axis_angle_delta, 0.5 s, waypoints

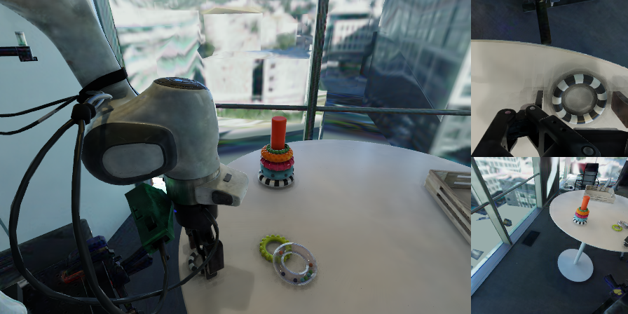R 354 -104 11, -1 0 -100, 14 99 0, 76. Camera 204 -418 428, 53 70 -48, 78 -62 -3

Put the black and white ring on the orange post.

position: 0.4 0.2 -0.2; rotation: 0.05 -0.96 -0.26 1.0; gripper: 3.2
